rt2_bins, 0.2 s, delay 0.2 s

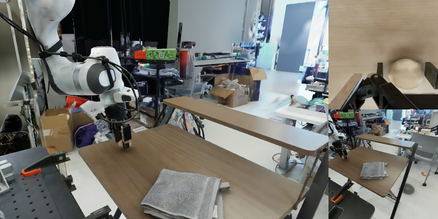R 568 257 27, 12 0 -99, 0 100 0, 64. Camera 266 -420 384, 56 77 -30, 81 -59 0

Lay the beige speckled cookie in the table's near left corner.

0 128 128 128 128 128 128 247
